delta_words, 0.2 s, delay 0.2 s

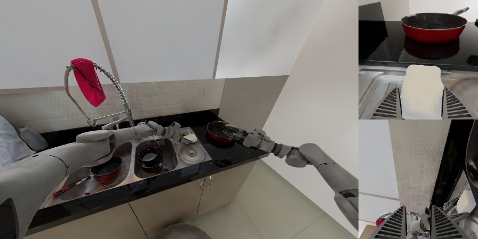R 310 379 539, -81 -9 58, 1 98 18, 45. L 76 558 649, 78 54 32, 38 0 -93, 78. Base. Camera 559, 0 50 87, 100 0 0

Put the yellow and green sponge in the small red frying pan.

R open 1 L left 29 up 46 near 18 tipnear 2 ccw 5 close 40 B500500500
